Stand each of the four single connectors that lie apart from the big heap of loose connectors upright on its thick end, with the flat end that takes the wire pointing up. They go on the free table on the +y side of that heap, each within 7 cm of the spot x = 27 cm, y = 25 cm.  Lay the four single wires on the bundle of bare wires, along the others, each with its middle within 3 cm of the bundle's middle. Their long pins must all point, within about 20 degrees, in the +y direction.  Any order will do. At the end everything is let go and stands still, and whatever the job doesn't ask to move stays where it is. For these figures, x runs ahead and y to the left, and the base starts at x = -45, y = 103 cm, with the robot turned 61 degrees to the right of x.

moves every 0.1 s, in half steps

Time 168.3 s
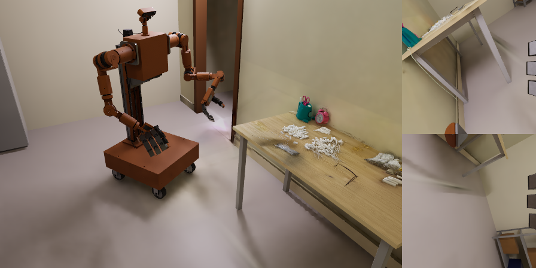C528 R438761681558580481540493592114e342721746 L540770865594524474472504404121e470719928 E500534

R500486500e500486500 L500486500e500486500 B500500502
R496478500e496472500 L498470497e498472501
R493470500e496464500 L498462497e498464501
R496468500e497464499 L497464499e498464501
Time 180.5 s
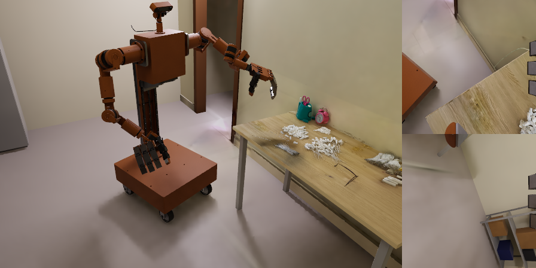C528 R445745610554579471555493583114e361706690 L594694754453588508561526575121e565667822 E500534

B518492493
B518492493
B518492493
B518492493
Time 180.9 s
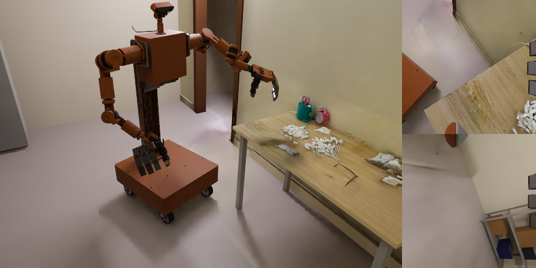C528 R444745605553579470556493582114e362706687 L595694749453588508562526574121e568667817 E500534

B519492493
B519492493
B519492493
B519492493
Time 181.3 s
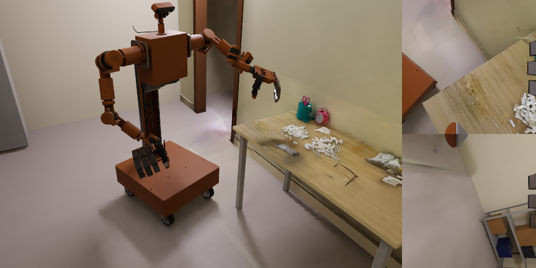C528 R444745601553579470557493582114e363706683 L597694742453588509563526573121e570667811 E500534

B518492493
B518492493
B518492493
B518492493
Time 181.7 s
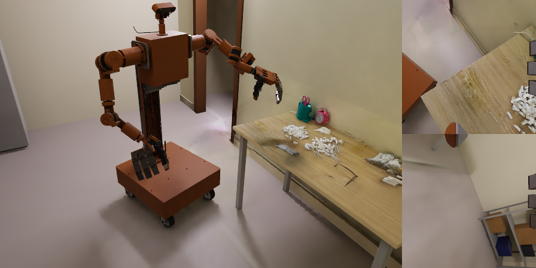C528 R444745596553579469558493581114e363706680 L598694735453588509564526573121e572667804 E500534

B519492493
B519492493
B519492493
B519491493
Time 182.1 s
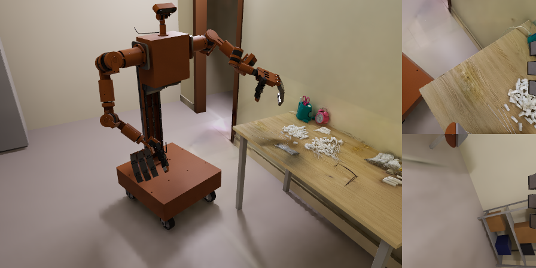C528 R444745591552579468559493580114e364706676 L600694729454588510565526572121e575667798 E500534

B518491493
B518492493
B518492493
B518492492
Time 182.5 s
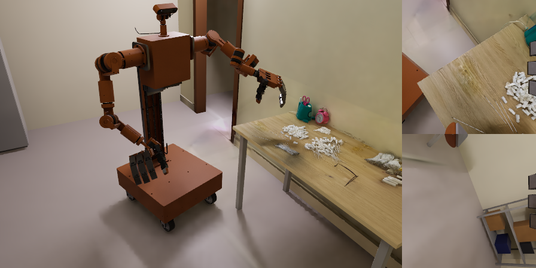C528 R443745586552579468560493580114e365706672 L601694722454588511565526571121e577667791 E500534

B519492492
B519492493
B519492493
B519492493
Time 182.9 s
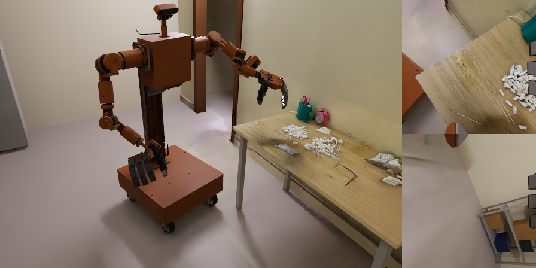C528 R443745582551579467561493579114e365706668 L602694715454588511566526570121e579667785 E500534

B518492493
B518492493
B518492493
B518492493
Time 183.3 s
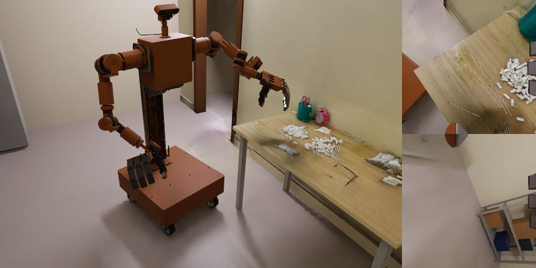C528 R442745577551579466562493578114e366706664 L603694709454588512567526569121e581667779 E500534

B519492493
B519492493
B519492493
B519492493
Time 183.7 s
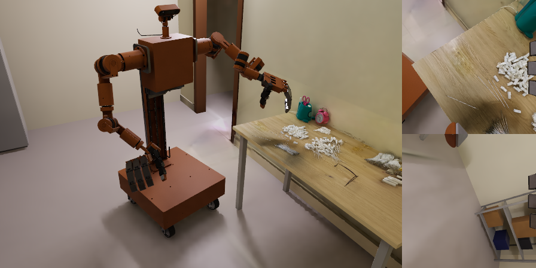C528 R442745572551579466563493577114e366706660 L604694702454588512568526569121e583667772 E500534

B518492493
B518492493
B518492493
B519492493
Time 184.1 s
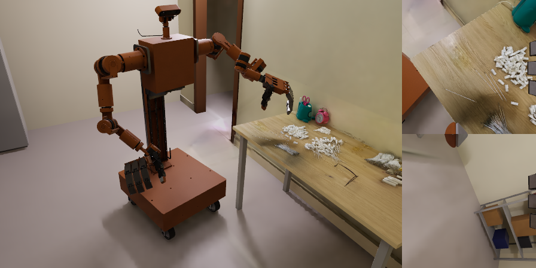C528 R441745567550579465564493577114e367706657 L605694695454588513569526568121e585667766 E500534

B519492493
B519492493
B519492493
B518492493
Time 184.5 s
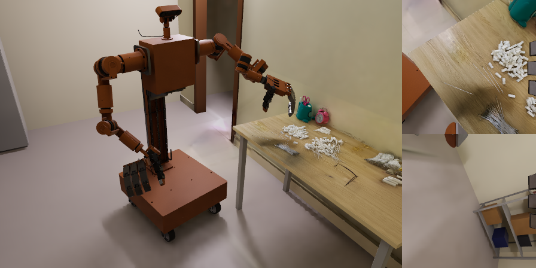C528 R441745563550579465565493576114e367706653 L606694688454588513570526567121e586667759 E500534

B518492493
B518492493
B519492493
B519492493
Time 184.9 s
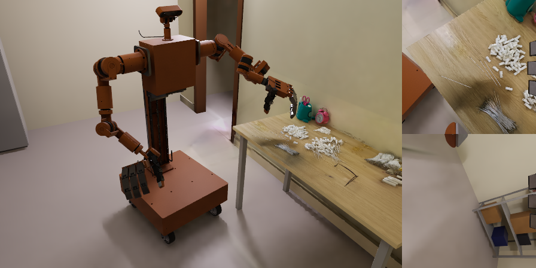C528 R440745557549579464566493575114e368706648 L607694681455588514571526566121e588667752 E500534

B519492493
B519492493
B518492493
B518492493
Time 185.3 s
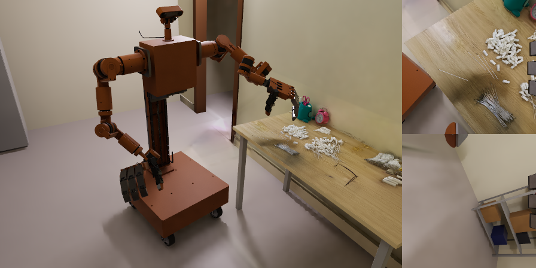C528 R439745553549579463567493574114e368706645 L608694675455588514571526565121e590667746 E500534

B518492493
B518492493
B519492493
B519492493
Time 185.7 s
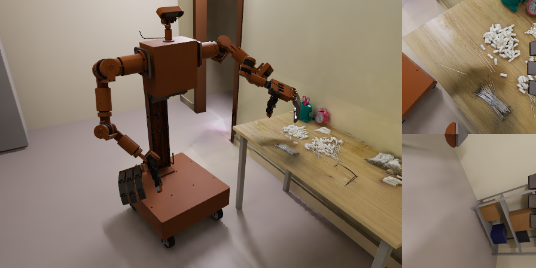C528 R438745548548579463568493573114e368706641 L608694668455588515572526564121e591667740 E500534

B519492493
B519492493
B519492493
B518492493
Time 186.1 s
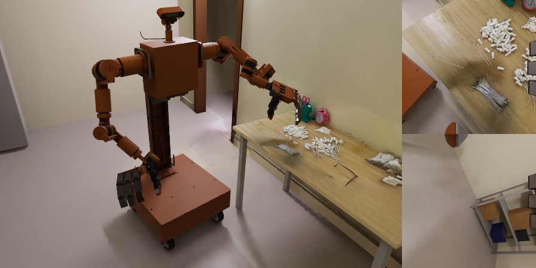C528 R438745543548579462569493572114e369706637 L609694660455588516573526563121e593667732 E500534

B518492493
B518492493
B519493493
B519493493
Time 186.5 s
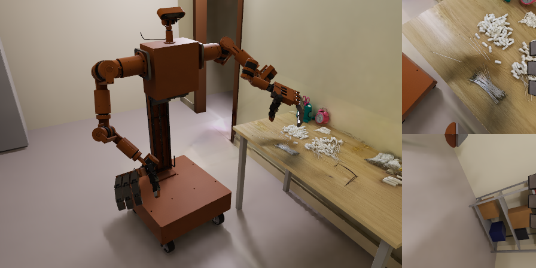C528 R437745539547579462569493572114e369706634 L609694654455588516574526563121e594667727 E500534

B514494494
B509496496
B505498498
hold
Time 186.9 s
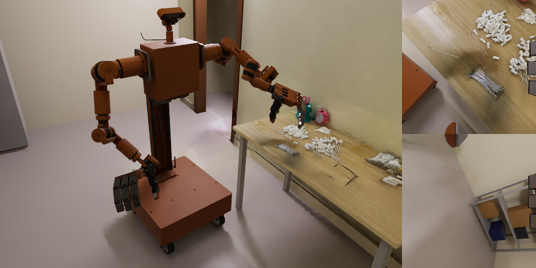C528 R436745536547579461570493571114e369706631 L610694651455588516574526562121e595667723 E500534

hold
hold
hold
L494506508498502499460
L488512516497504498460
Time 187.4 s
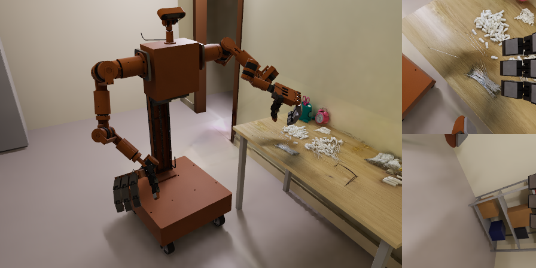C528 R436745536547579461570493571114e369706631 L609693651457589516575526561078e596667724 E500534

L473528537492510494496
L462540556489514492487
L448556576487518491507e587390558
L446562585484518488500e611278496
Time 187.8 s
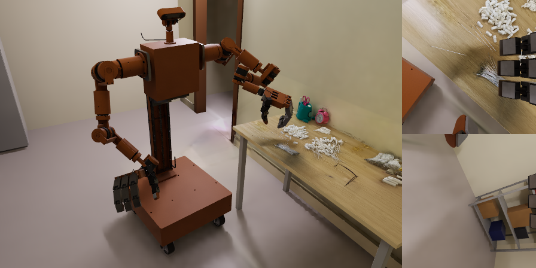C528 R436745536547579461570493571114e369706631 L598703659461592510582529549068e601663733 E500534

L453564609485520484500e572260431
L460570629484518481500e516334407
L468572635483520475500e476438414
R500496500 L466562614479522477500e455540443
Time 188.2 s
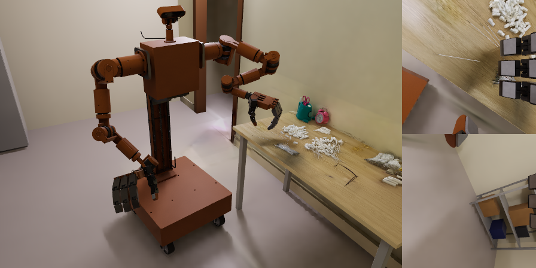C528 R435746537546580462570493571114e370704631 L588716680472596502590525535069e606642722 E500534

L453560585486522485500
R500504500 L450554562486516492500
L469552539494510495500
L485552521496504499500
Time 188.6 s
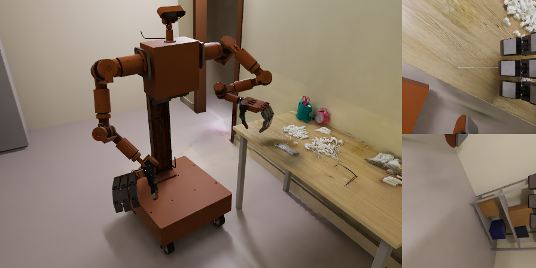C528 R435746537546580462570494571114e370704632 L580728691478598498595522523069e600661726 E500534

L494538508
L496526505
L500512500e500508520
Le503504517
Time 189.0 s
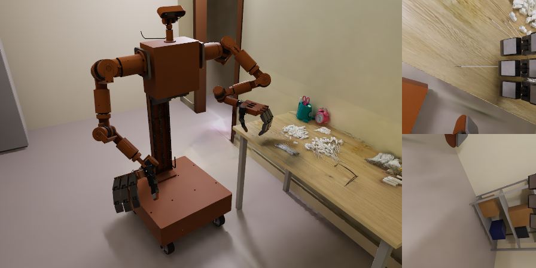C528 R435746537546580462570494571114e370704631 L579733691478598498595522522069e599664729 E500534

hold
hold
hold
L499508502
L498518503
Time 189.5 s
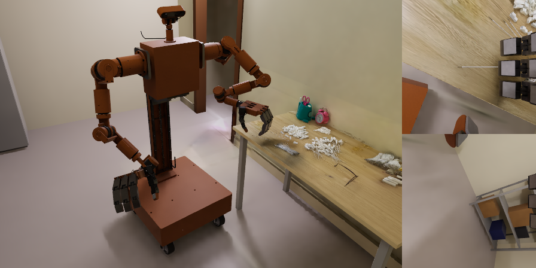C528 R435746537546580462570494571114e370704631 L579734692478598498595522523069e599665730 E500534

L498528506500498503500
L497536508e499520539
L500532507e499520542
L499524504
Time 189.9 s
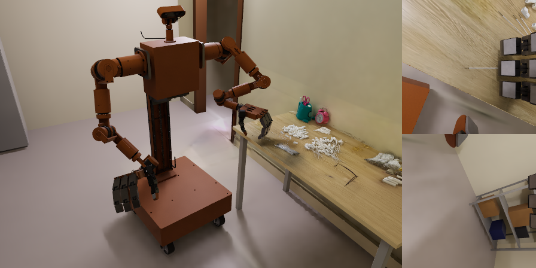C528 R435746537546580462570494571114e370704631 L579740693477597497594523523069e598669735 E500534

L499516502
L499512502
L496508512e500510527
L492506521e499514536
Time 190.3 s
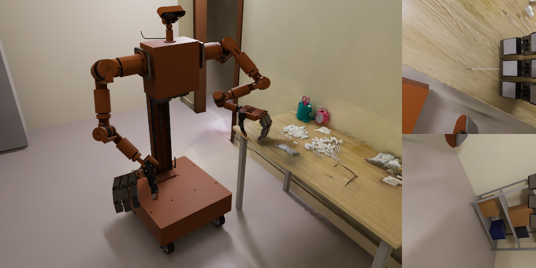C528 R435746537546580462570494571114e370704631 L579742694477597497595523523069e597671739 E500534

L485502548
L480502572
L476502584502502501500
L473502592502504501500e493522579
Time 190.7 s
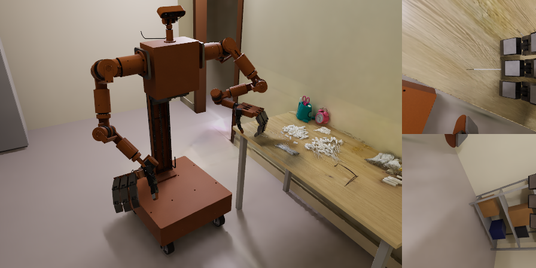C528 R434746537546580462570494571114e370704632 L575743708477597497595523522069e596675746 E500534

L478500595502516501500e504508597
L481500598500526500500
L487500594500536500500
L490500596500544500500e530460581
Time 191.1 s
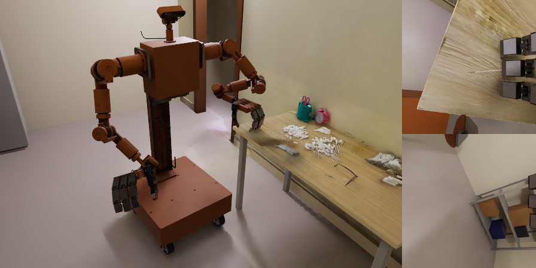C528 R434746537546580462570493571114e370704632 L571743728476597501597524501069e598674761 E500534

L492500597501548498500e532450589
L489500601503548500500
L494498594501546498500
L491500595501548498500e514462549
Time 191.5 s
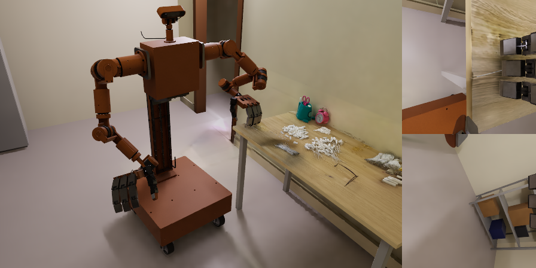C528 R434746537546580461570493571114e370704632 L569743748480597510592523468069e603666774 E500534

L492500580500540500500e509464549
L493500569502532501500
L496500544501522498500
L497500528501514498500
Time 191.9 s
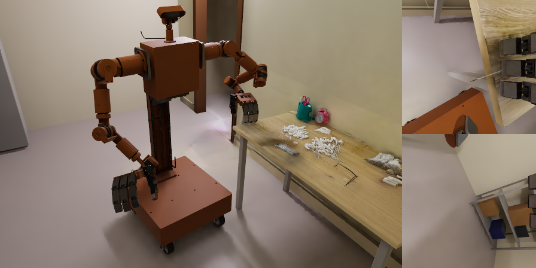C528 R434746537546580462570493571114e370704632 L568743760483597514583522450069e604661780 E500534

L499488512e507476517
L500476503e512466518
L505470496498492496500
L510472493494486491500
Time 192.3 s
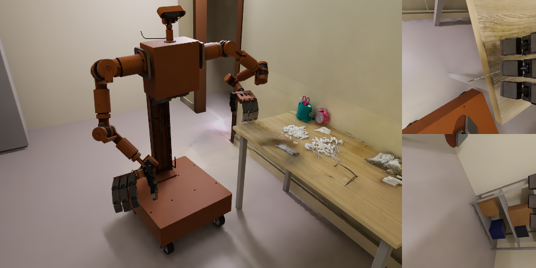C528 R434746537546580462570494571114e370704632 L569739761485598514585520451069e604659784 E500534

L524486480485466479500
L531500473482450470500e441554544
L533506472481446469500e430560546
L531506473479446468500
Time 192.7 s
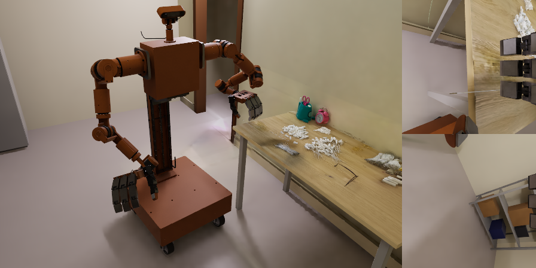C528 R434746537546580461570494571114e370704632 L576738755505600499598495482069e595667790 E500534

L526504477483454473500
Re500500500 L510502490491478489500e465518522
Re500500500 L500502497e488488531
L512502494495486489500
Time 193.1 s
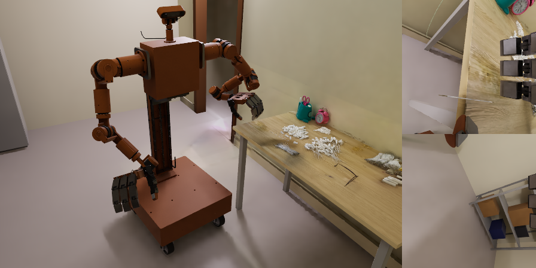C528 R434746537546580462570494571114e370704632 L579739752516598494599484499069e586674794 E500534

L513502489494482488500
Re500500500 L503500492495490496500e480502520
L502500497498494496500e482494529
L506500499500494497500
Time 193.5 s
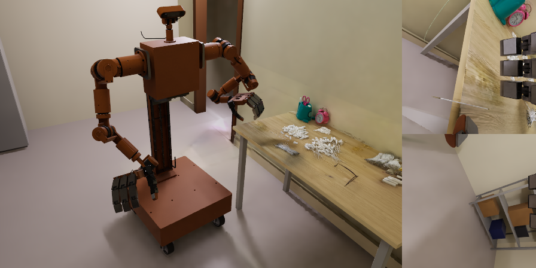C528 R434746537546580461570494571114e370704632 L581739751522597493597479508069e582675796 E500534

hold
hold
hold
hold
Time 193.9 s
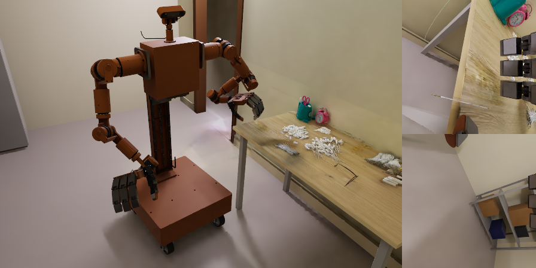C528 R434746537546580461570494571114e370704632 L581739751521597492597479508069e581676797 E500534

L497506508500498500460
L494514515500496500460
L489526526500494500500
L488532533500492500494e451508534
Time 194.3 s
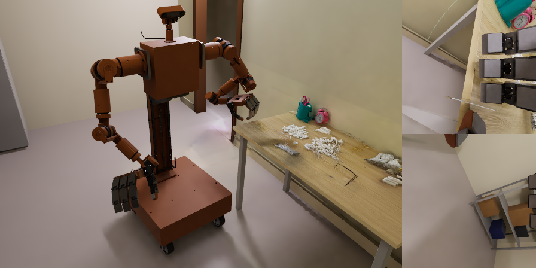C528 R434746537546580461570494571114e370704632 L579743754521597493597480512025e577678798 E500534

L494532525501494498500e453502538
L498532516
L503526507
L502520504
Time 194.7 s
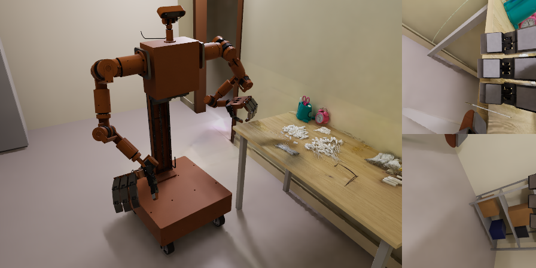C528 R435746537546580462570494571114e370704632 L579749758522597494597479513023e570679802 E500534

L502510501e487496515
Le491492516
hold
hold
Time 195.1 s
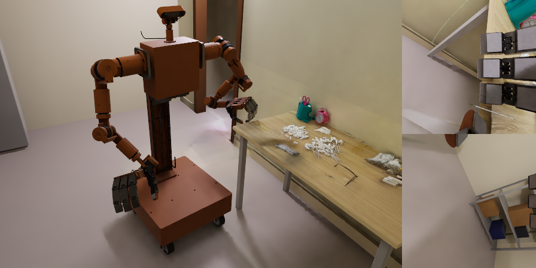C528 R435746537546580462570494571114e370704632 L579750758522597494597478513023e569679803 E500534

hold
hold
hold
L502500501500500500485
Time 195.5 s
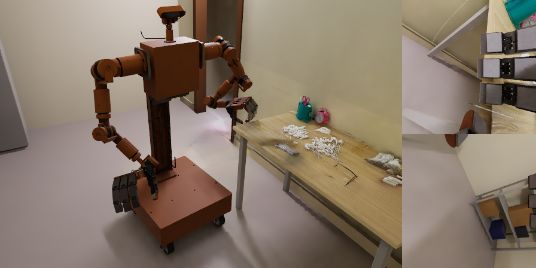C528 R435746537546580462570494571114e370704632 L579750758522597494597479513013e569679803 E500534

L500500500500498500485
L500500500500498500506
hold
L500498500500500500506
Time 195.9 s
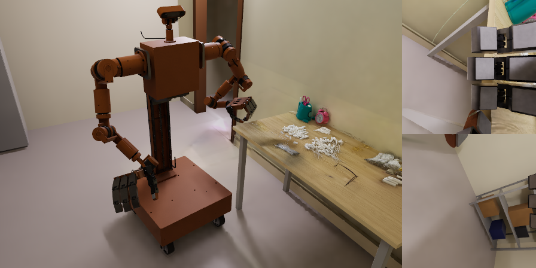C528 R435746537546580462570494571114e370704632 L579750758522597494597479514004e569679804 E500534

hold
hold
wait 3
L500488500
L500476500
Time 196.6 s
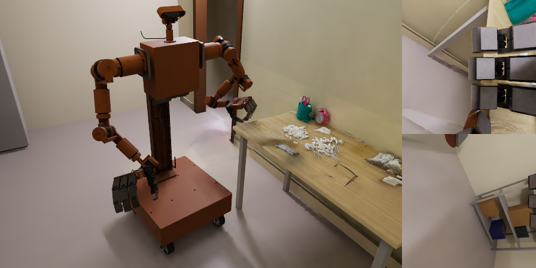C528 R435746537546580462570494571114e370704632 L579749758522597494597479514005e570678804 E500534

L504460491
L510446480e532458523
L515448469e531458522
L517456466
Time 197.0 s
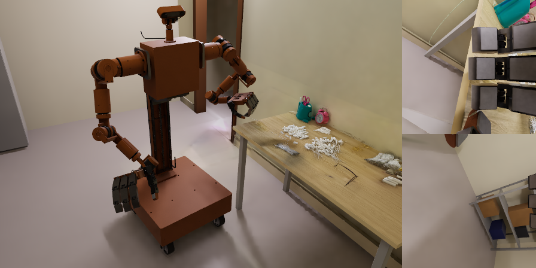C528 R435746537546580462570494571114e370704632 L581739753522597494597479514005e575672807 E500534

L512472474
L507484483
L504492491
Le499492509
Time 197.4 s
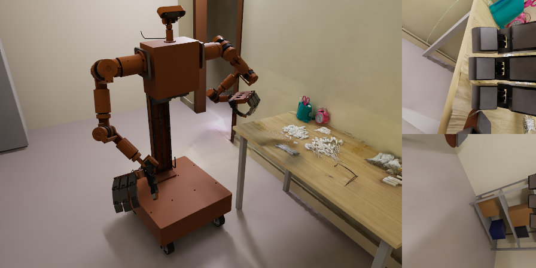C528 R435746537546580462570494571114e370704632 L583736750522597494597479514005e578670807 E500534

Le497492510
hold
hold
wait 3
L505498489502502501500
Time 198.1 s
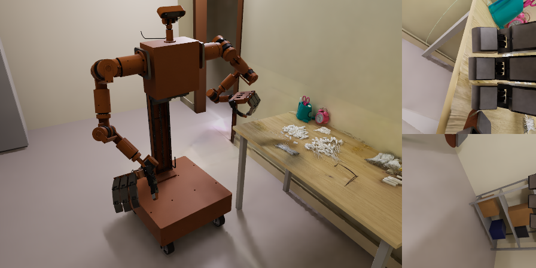C528 R435746537546580462570494571114e370704632 L583736750522597494597479514005e578669807 E500534

L512496477502504501500
L527492445500508500500
L540490420500512500500
L550488400500514500500
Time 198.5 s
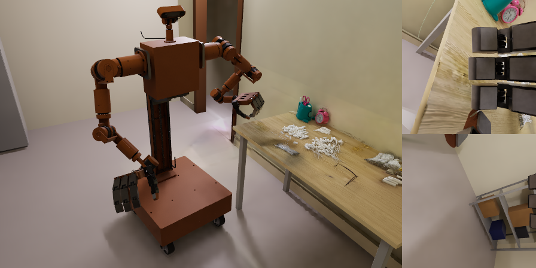C528 R435746536546580462570494571114e370704631 L588734738521598494598480507005e584666805 E500534

L557486391500514500500
L559486385500516500500
L559488385501516498500
L559492385501516498500
